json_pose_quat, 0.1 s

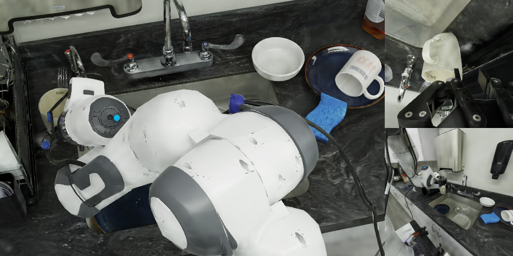R 558 313 140, 55 34 -76, -58 81 -6, 34. Camera -208 169 1165, 57 -11 -82, -19 -98 0
{"arm": {"position": [0.558, 0.313, 0.140], "rotation": [0.337, -0.295, 0.891, 0.078], "gripper": 0.034}}

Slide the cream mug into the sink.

{"arm": {"position": [0.573, 0.324, 0.140], "rotation": [0.349, -0.308, 0.882, 0.080]}}
